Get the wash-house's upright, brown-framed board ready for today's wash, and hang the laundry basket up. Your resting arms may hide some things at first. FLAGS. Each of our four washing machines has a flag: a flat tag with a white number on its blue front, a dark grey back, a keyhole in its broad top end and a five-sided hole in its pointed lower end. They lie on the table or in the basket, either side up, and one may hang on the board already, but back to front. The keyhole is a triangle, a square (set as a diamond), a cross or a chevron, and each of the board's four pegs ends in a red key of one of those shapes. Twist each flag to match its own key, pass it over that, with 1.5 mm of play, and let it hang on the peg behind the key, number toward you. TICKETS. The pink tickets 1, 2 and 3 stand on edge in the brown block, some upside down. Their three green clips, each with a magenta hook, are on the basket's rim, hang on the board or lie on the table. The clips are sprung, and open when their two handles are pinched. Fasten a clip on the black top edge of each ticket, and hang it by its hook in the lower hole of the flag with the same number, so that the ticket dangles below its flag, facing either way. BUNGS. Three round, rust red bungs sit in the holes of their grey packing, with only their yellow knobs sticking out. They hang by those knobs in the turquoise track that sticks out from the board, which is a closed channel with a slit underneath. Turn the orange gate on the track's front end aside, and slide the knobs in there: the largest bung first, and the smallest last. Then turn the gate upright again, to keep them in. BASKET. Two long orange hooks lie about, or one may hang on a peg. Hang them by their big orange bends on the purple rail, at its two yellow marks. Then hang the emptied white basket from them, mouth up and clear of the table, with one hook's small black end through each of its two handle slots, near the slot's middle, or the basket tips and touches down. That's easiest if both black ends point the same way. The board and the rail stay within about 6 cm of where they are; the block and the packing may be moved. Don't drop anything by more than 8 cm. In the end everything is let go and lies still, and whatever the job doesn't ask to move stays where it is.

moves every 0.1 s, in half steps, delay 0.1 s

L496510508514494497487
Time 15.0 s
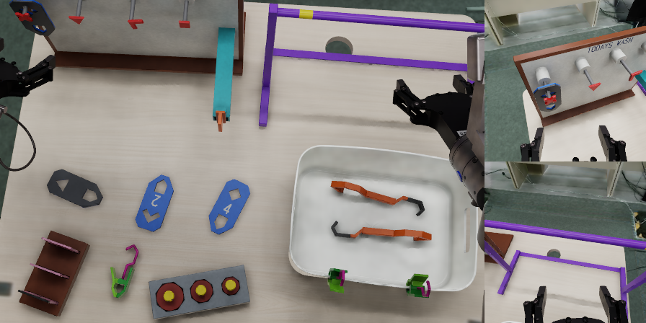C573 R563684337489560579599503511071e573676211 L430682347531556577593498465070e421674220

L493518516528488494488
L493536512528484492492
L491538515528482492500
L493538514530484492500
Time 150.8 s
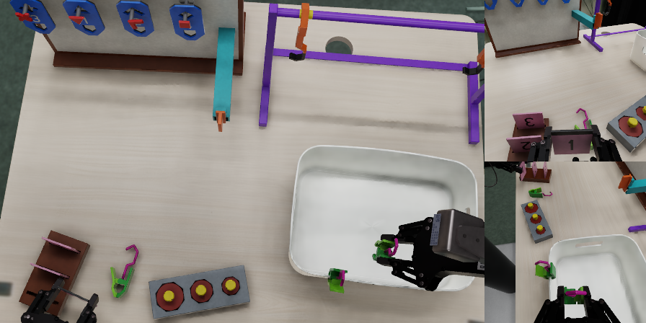C573 R546700284427566518524500597023e632609219 L444721272540532586591496458049e378632210

R435488520500508508490 L563484520498514498490
R435492518500510506490 L563484522500516498490
R431492512498510506490 L562486524502516498490
R430492508498510506490 L560490527502516498490
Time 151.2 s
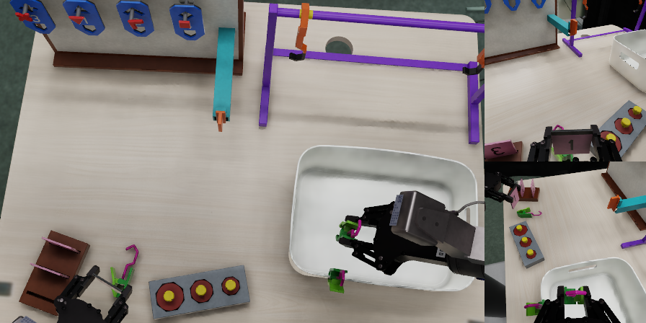C573 R534698289426562525532500595023e631611227 L457719276550533580586495449049e378633212

R430494508496510506490 L562490526504514500490
R430496506494512508490e486534543 L560492529506512502490
R428496504492514506490e484538541 L562494526506510502490
R428498500490516507490 L562496526506510504490
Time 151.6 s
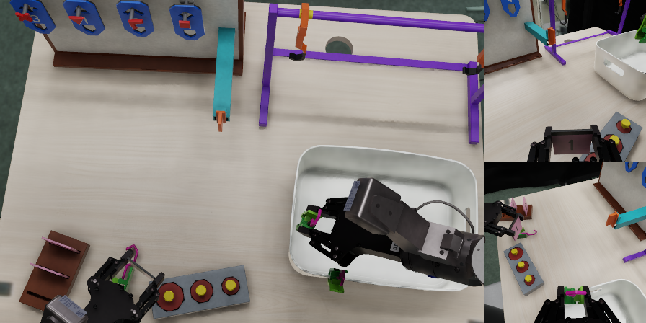C573 R521697292426560531541504591023e629616236 L469718281557532576580497441049e381638212

R426496496488516509490 L564496524508508504490
R427498492484518507490 L563496522508506506490e533546482
R429498484484518507490 L565500518508504508490e537546480
R433496480484518509490 L557500519508502508490
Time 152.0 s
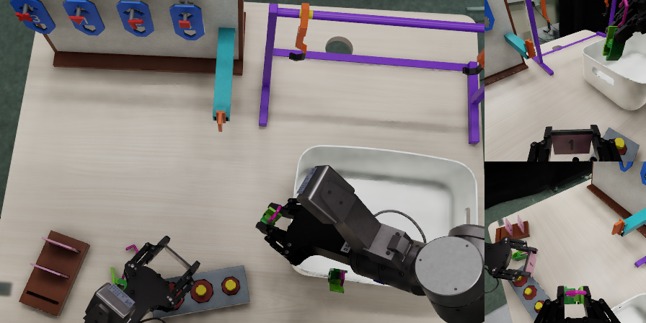C573 R507697293428559536554514583023e624623246 L482717285560531574577505436049e386646211

R455500483488510507490 L537500514504502504490
R463500482494506506490 L531500508502502504490
R469502484496508506490 L532502506504504506490
R469502478496506506490e484532501 L532500506504502504490
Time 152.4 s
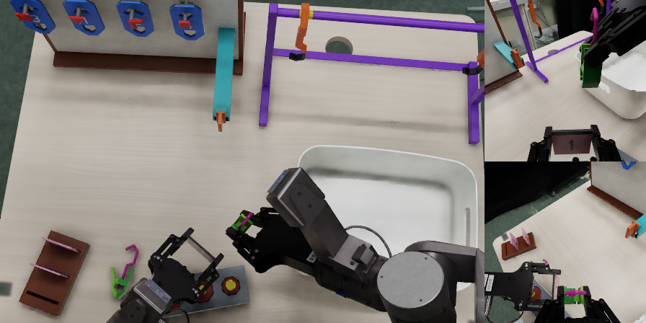C573 R498697290429558539560522577023e620630251 L490718288560530574575510435049e391652209

R475500481496504504490e488528499 L524502507502502504490
R481502485 L520500503
R490506493 L510500501
R496512498 L504500500
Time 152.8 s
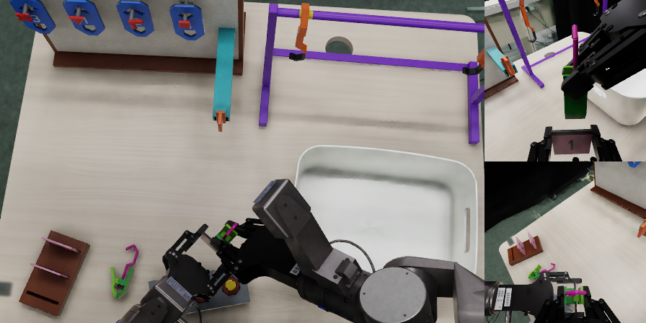C573 R494697287428557540561525575023e617634252 L494718289560531574574513435049e393655209

R498514500
R498516498
R498516498
R498512498
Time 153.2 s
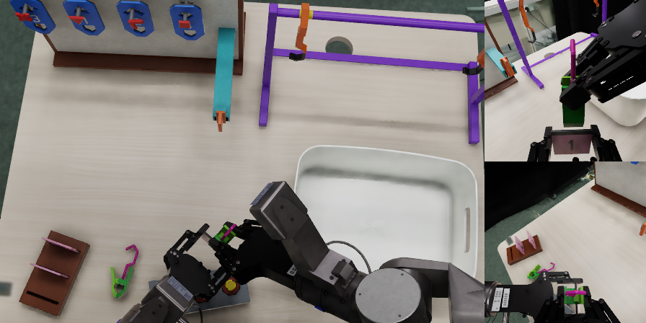C573 R493699288428557540561525575023e616636252 L494718289560530574574513434049e394655209

R498506498
hold
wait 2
R500504500
R500510500502502500490
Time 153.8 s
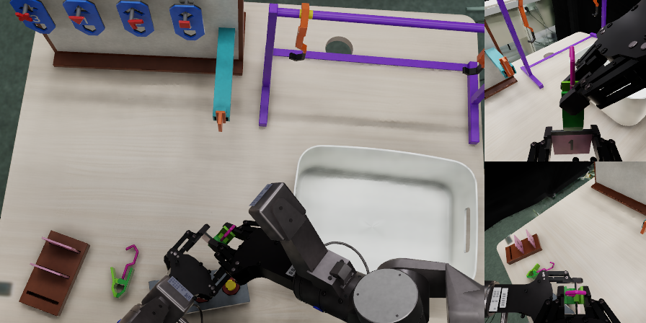C573 R493701288428557540561525575023e616636253 L494718289560531574574513434049e393655210

R500512502
R498514500502500498490
R498516502
R498520500
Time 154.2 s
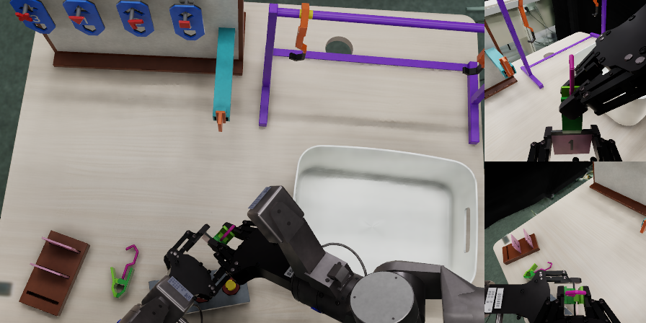C573 R493703288429557541562523575023e615638253 L494718289560531574574513434049e393655210

R498520500
R498516498
R498512498
R498512500
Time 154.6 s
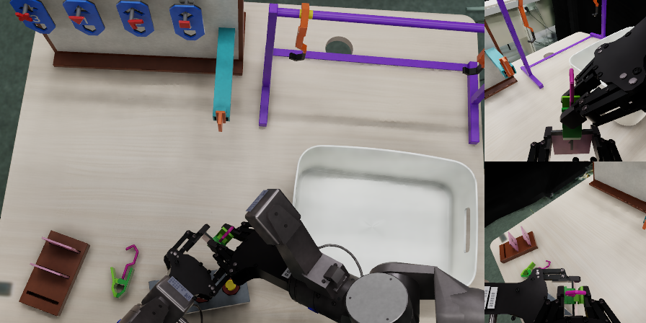C573 R492706288429557541562523575024e614639253 L494718289560531574574513434049e393655210

R498514500
R498514500
R500508498
hold
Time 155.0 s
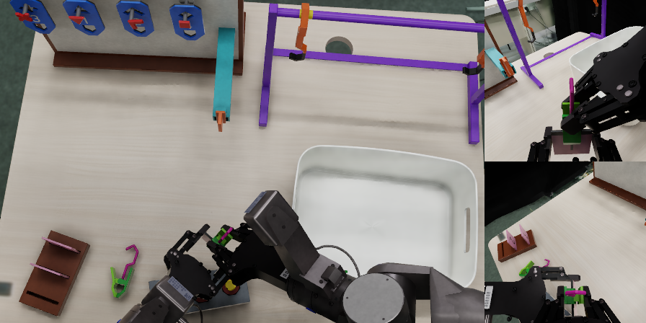C573 R492708288429557541562523575024e613640254 L494718289560531574574513434049e393655210

hold
hold
R500500500500500500522
R500500500500500500522
R500500500500500500515
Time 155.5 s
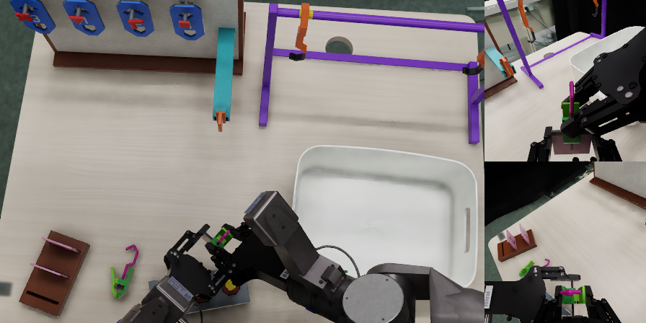C573 R492709288429557541562523575035e613640254 L494718289560531574574513434049e393655210

hold
hold
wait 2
R512490493
R525480487
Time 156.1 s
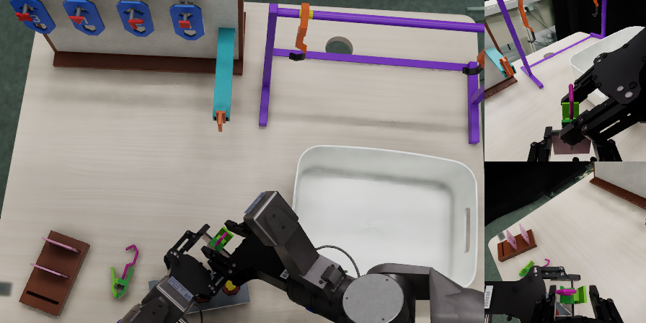C573 R492708288429557541562523575044e614640253 L494718289560531574574513434049e393655210

R533474484
R533476484
R520486491 L483500521502494500490
R508496498 L467500544502488498490
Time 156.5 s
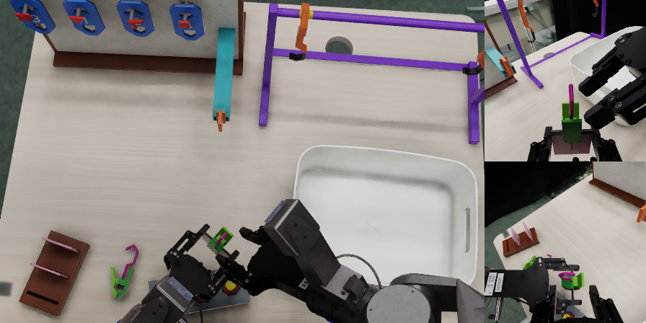C573 R498704285429557541562523575044e618636249 L494718289560531574575513435049e393655210

L457498561502486498490
L455496561502486498490
L455496559502486498490
L455496557502486498490
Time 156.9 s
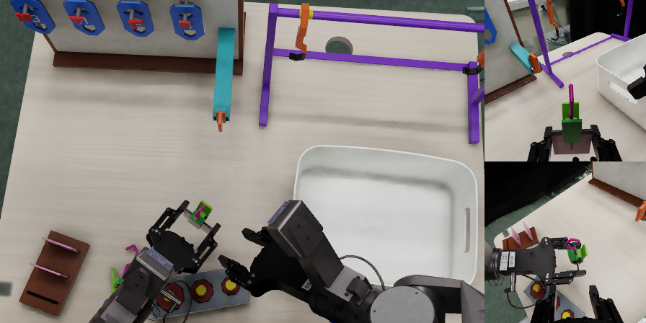C573 R498704284429557541562523575044e619635248 L486718300553529580581511442049e393655211

L455496557502486498490
L455496557502488498490
L455496557502488498490
L455496559502488498490e506508502
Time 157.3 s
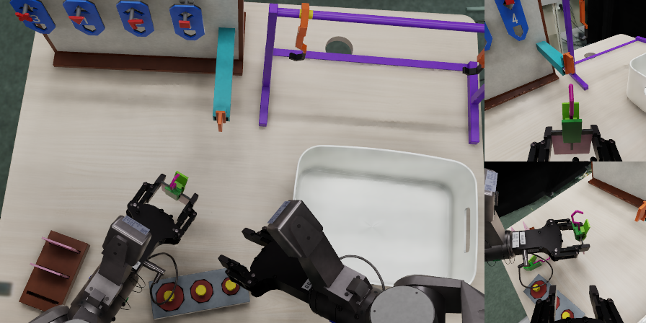C573 R498704284429557541562523575044e619635248 L477718311546528584586510450049e393656213

L455496559502488498490e508510502
L453496557502486498490
L455496557502486498490
L457496557502486496490
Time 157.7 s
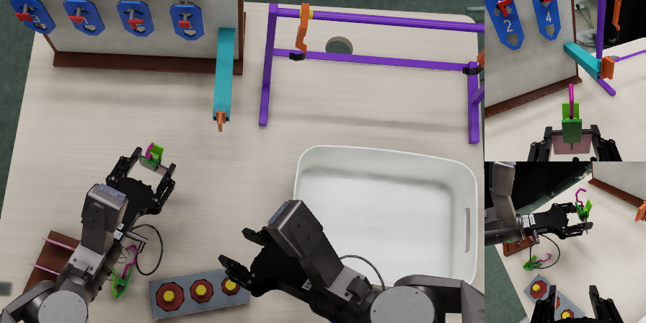C573 R498704284429557541562523575044e619635248 L468718322539527588590508457049e394657214

L455494559502486496490
L455494559502486498490
L457494559502486498490
L457496559500486496490
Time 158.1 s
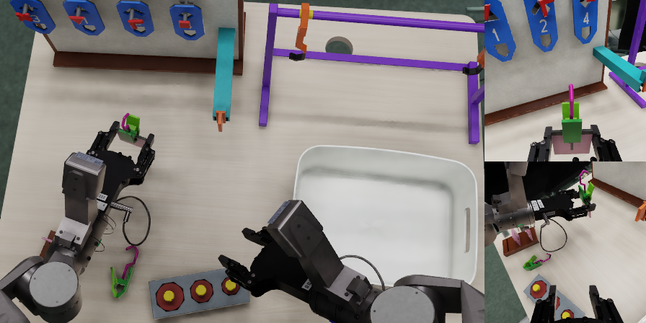C573 R498704284429557541562523575044e619635248 L459717333531526591594506466049e396659217

L457496559500484496490
L457494561502484498490
L461496560502482496490
L463496558502482496490e535528514
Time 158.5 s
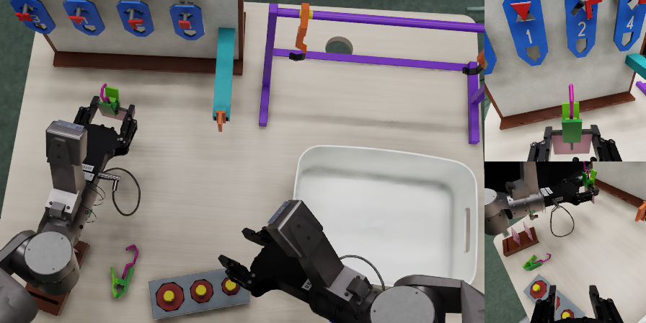C573 R498704284429557541562523575044e619635248 L451717344522525594597503477049e399662221

L478496537502488498490e526520506
L484496533500486498490
L486498535500484496490
L488494537502484496490
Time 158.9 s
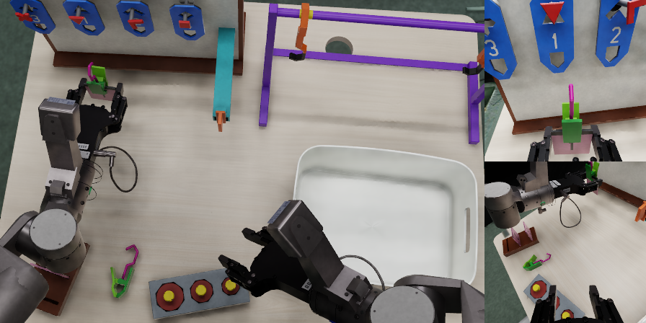C573 R498704284429557541562523575044e619635248 L447717352513525596599502487049e404666224

L488498529502486496490
L495498516500492498490
L497498514
L499498516
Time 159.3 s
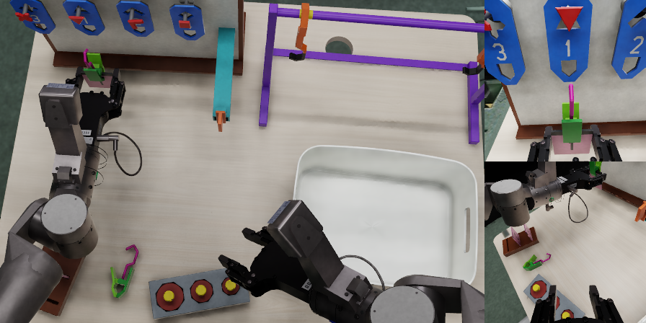C573 R498704284429557541562523575044e619635248 L445717357506525597600500494049e408669226

L499498516
L501498514
L501498516
L501500516
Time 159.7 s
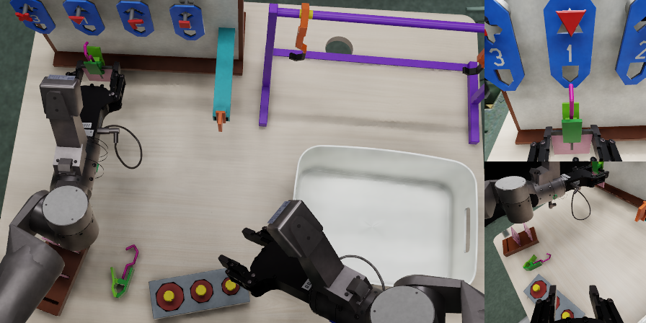C573 R498704284429557541562523575044e619635248 L445716360506525597600500494049e409669228

L501500510
hold
hold
hold
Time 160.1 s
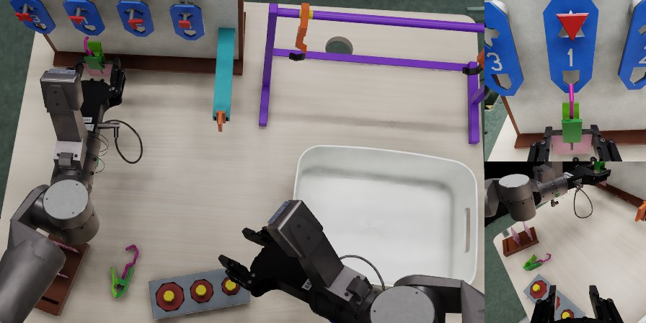C573 R498704284429557541562523575044e619635248 L445716361506525597600500494049e410670230

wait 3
L500500508
L501500518
L501498522500502502490
L503498522
L501502518
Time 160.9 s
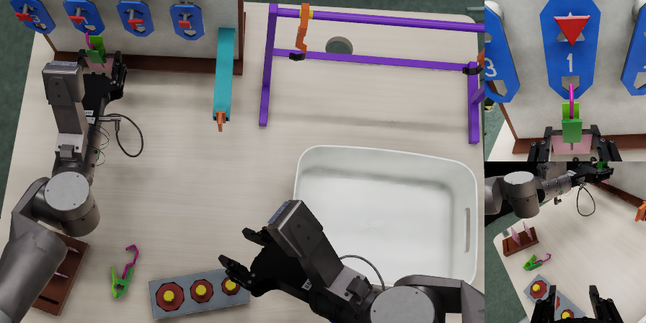C573 R498704284429557541562523575044e619635248 L445716365506525597600500494049e411670232

L503506516
L503508512
L503506512
L502508508
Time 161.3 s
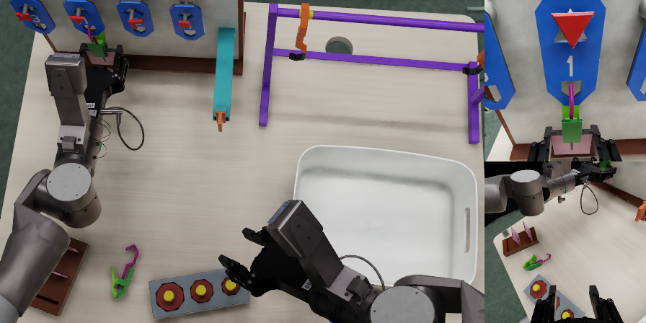C573 R498704284429557541562523575044e619635248 L446718368506525597600501494049e412671235

L500512504
L502512502
L502506502
L502498500
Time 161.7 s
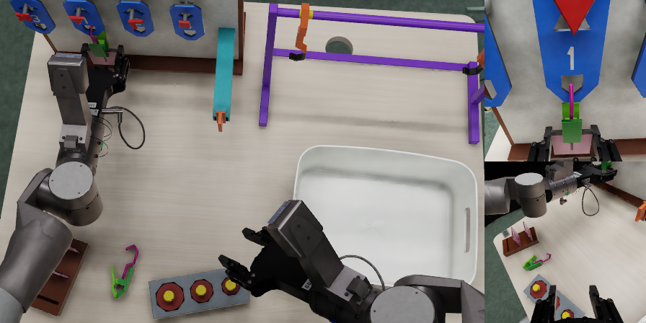C573 R498704284429557541562523575044e619635248 L446720368506525597600501494049e414671236

hold
hold
hold
hold
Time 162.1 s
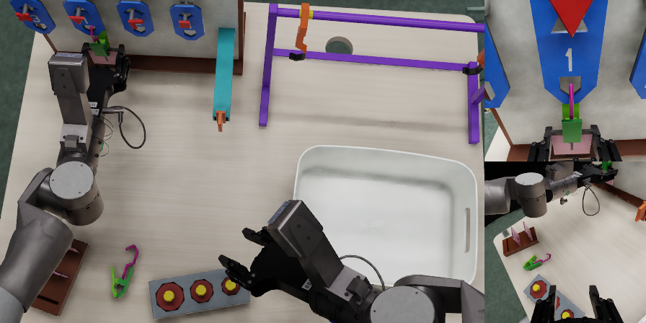C573 R498704284429557541562523575044e619635248 L446719368506525597600501493049e414671236

L500500500500500500515
L500500500500500500515
L500500500500500500512
hold
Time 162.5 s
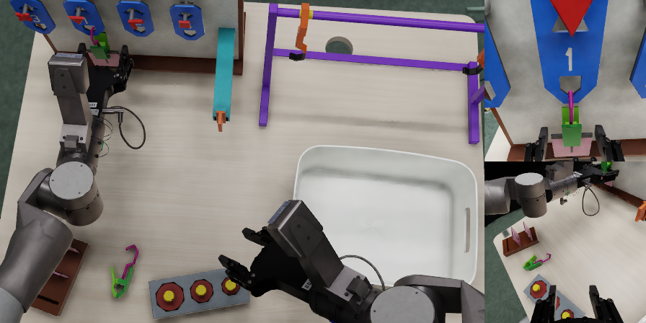C573 R498704284429557541562523575044e619635248 L446720368506525597600501493062e414671236

hold
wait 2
L499496484
L498492466
L497492456
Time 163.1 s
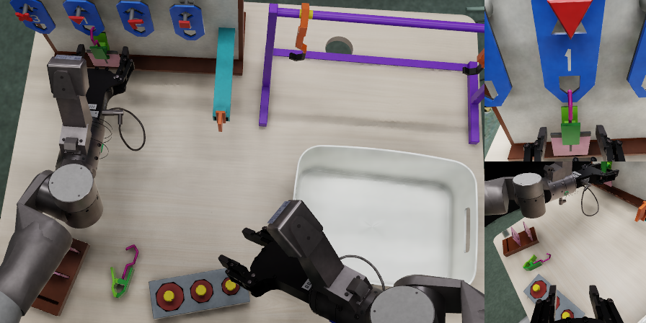C573 R498704284429557541562523575044e619635249 L446719366506525597600501493064e413671234

L495492456
R474510502502496498479 L492496466496502500500
R448522501506492498479 L489500475490506501500
R432524498506490502486 L483504485490506503500
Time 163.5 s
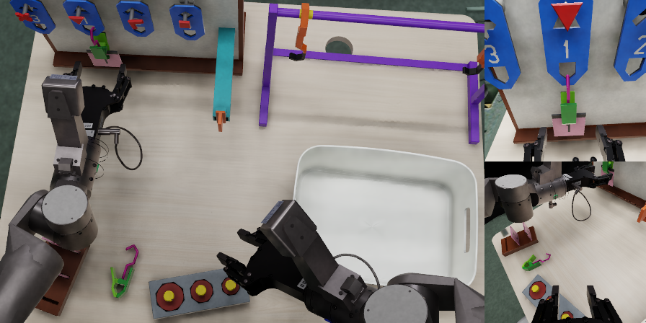C573 R495705285429558541561521576031e616637251 L445718359508527596600500492064e408669228

R434528496506490502500 L479508491492506502500
R434526498506490500500 L480516495492504502500
R434526496506490500500 L478516497492504502500
R432526496506490500500e447544513 L478516499492504500500
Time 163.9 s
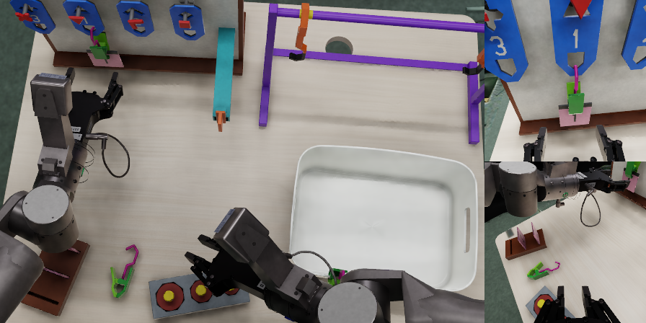C573 R483710285427556539556517581023e606645257 L442720357511533594599501487064e404666227

R434528496506492500500e446544509 L474516504492502502500
R432526496504492502500 L476518503494502502500
R432526496506490502500 L478514505494502500500
R434526498506490500500 L476516505494502502500
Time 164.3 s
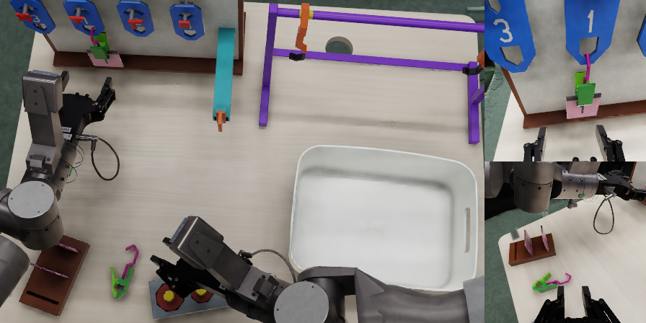C573 R470716285424554537551513585023e595652261 L439724357514538592599501485064e402665228

R434528496506490500500 L478514507494504502500
R434526496506490500500 L478516507494504502500
R434528496506490500500e442530497 L477514509494502502500e500500504
R458516496504494500500e466520494 L484508507
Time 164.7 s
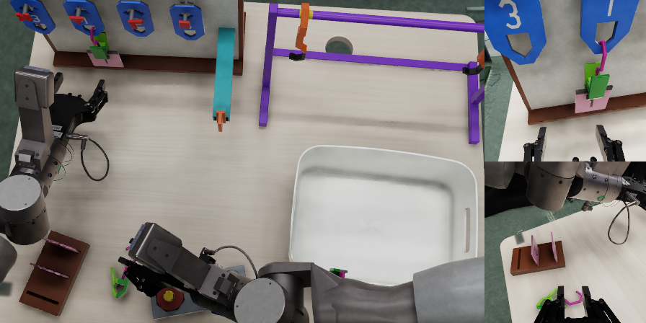C573 R457721285422553534545508589023e584657264 L435727357516542589598502481064e400664229

R466516498502494500500 L486506505496500500500
R460516500504492500500 L488510503494502500500
R458516500506492500500 L484510505
R474508498 L488504507498502500500
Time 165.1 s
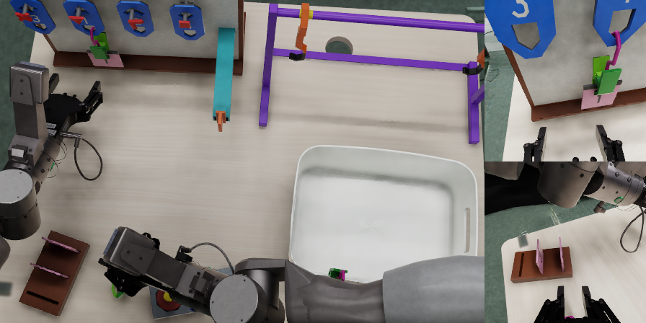C573 R449725285421552532540505591023e576660264 L433729358517545588598502480064e400663230

R480508497502496502500 L492504504
R478510497504494502500 L490504503496502500500
R480510499504494500500 L492504502
R482508499 L492500504
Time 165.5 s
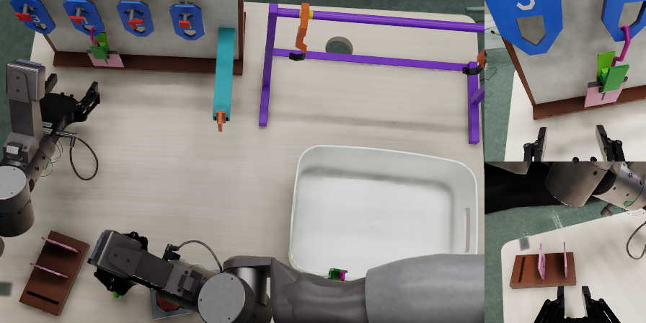C573 R445727286420551531537503593023e572660264 L432730358518547586598501478064e399663231

R484506499502496500500 L494502502498500500500
R484506497 L494504502
R484506499502496500500e490508493 L494502502496500502500
R484504499502494500500e489510491 L494502502
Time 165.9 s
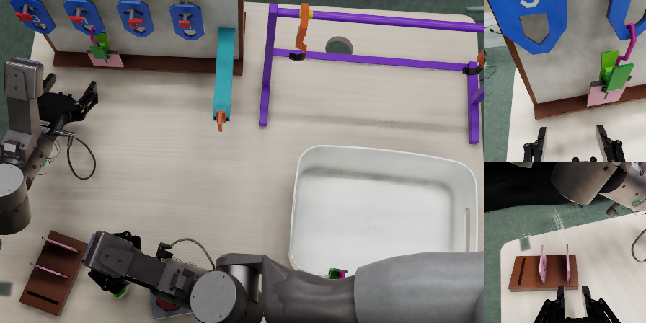C573 R442728286419551530535501594023e569661264 L431731358518548585598502478064e399663231

R490504499 L496498502
R496500498
R498500496
R498500498
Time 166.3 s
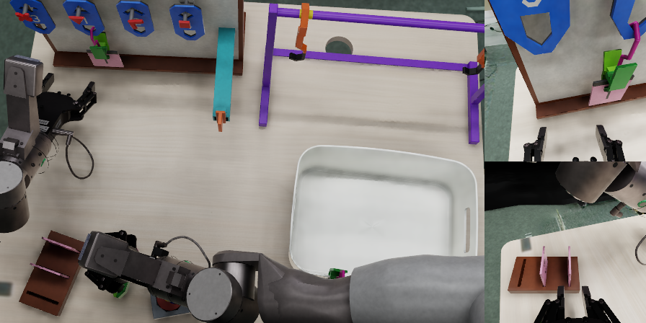C573 R441729286419551528533500594023e568662263 L431731359518549585598502478064e399662232

R498500498
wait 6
R486506503502500502500
R474512506
R476514503
R482510503
R484510505
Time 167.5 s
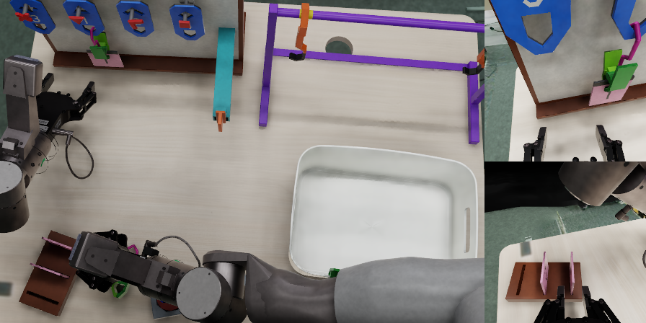C573 R437730287418550529533500594023e564663263 L430731359518549585598502478064e399662232

R486508505e485512485
R488508505e487512483
R490508505
R490508505
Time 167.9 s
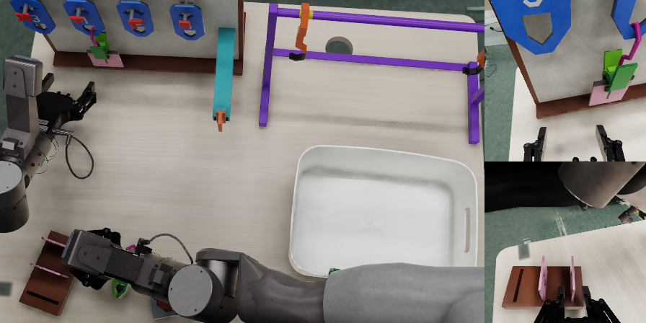C573 R434732288418550529533500594023e561664261 L430731359518549585598502478064e399662232

R488508505
R492506502500502500478
R498500500500502500478
R500500500500500500489
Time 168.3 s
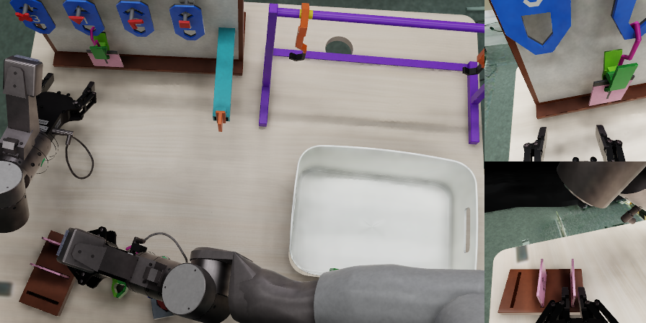C573 R432733288418550529533500594007e558665260 L430731359518549585598502478064e399662232

hold
hold
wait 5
R500488500
R500474500
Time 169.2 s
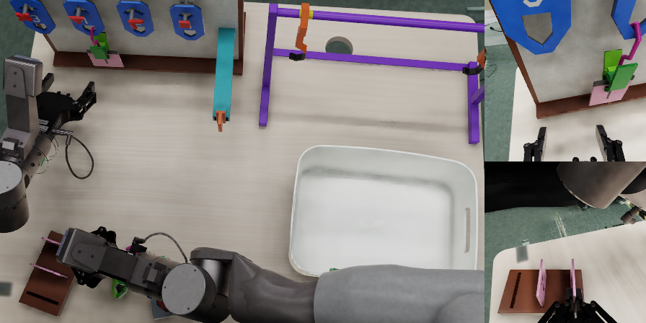C573 R432733288418550529533500594002e559665260 L430731359518549585598502478064e399662232

R500466500
R502466502
R513476513500508502499 L501494482486502493485
R523486525500516504499e521514479 L504488464471500486485
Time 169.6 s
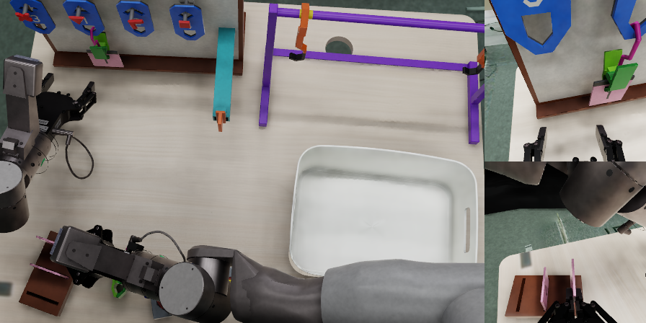C573 R433727289418550530534500594002e561664261 L431731358519551584598500478061e398662231

R529496524498518502499e523516475 L503472456467500488491
R529498520496518500499 L505468448465502490500
R529496522498514500499 L503466444468502496500
R529496522498514500499 L503464442468504500500
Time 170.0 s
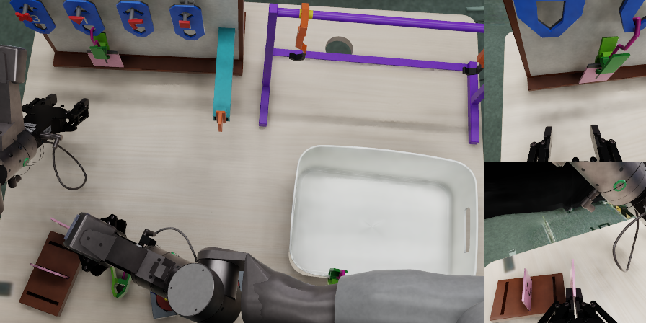C573 R438725294422549539545500589002e565666258 L431728347524569568597486480050e392656229

R531500524498514498499 L506464440470504502500
R531498520498512498499 L503462442472504508500e490488493
R531498522498512498499 L504466440475506510500
R531500522498512498499 L507464442477506509500
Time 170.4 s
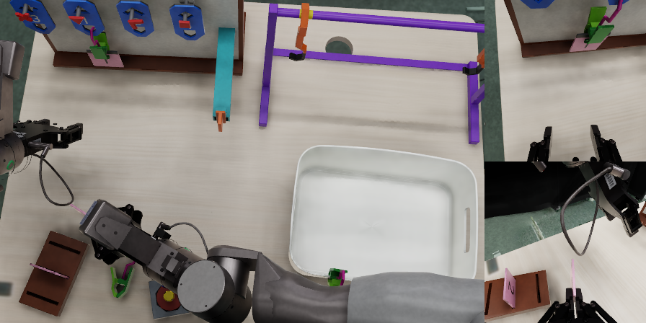C573 R444724299426550546553501585002e568666257 L431722334523584549597484481050e388652228

R533500522498514498499e517508483 L507466442477506511500
R533500520498514498499e517508481 L511464443479506511500e492492506
R533500518498512498499 L515466443480504509500e486482509
R533502520498512498499 L511468441481506511500
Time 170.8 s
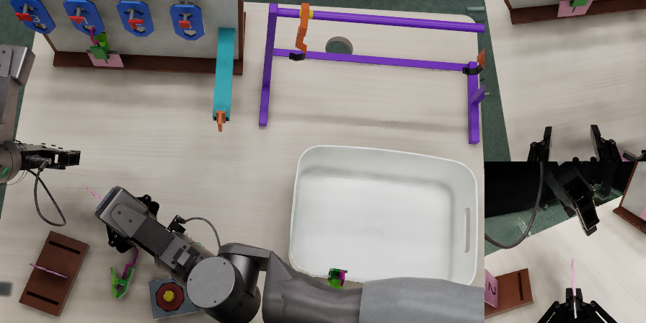C573 R450724304431551552561501580002e571667255 L433715320518593532597488481050e387651228

R535502520498514498499 L516474439480506507500
R535502518498512496499 L519476441482506507500e460436530
R533502518496512496499 L520486439482506507500e458428535
R533500520498514498499 L518492437480506505500
